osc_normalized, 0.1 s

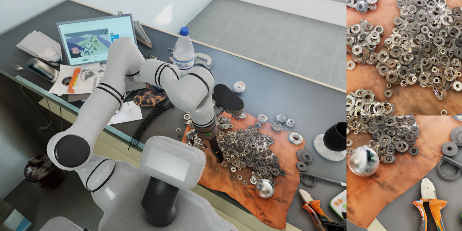R 236 -396 74, 30 30 -91, 71 -70 0, 61. L 265 -29 75, 19 -18 -97, -52 -85 6, 61. Camera -98 -88 711, 54 30 -79, 48 -88 -1

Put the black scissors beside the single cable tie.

[0.000, 0.000, 0.000, 0.000, 0.000, 0.000, -1.00, 0.014, 0.086, 0.006, -0.007, 0.012, 0.052, -1.00]
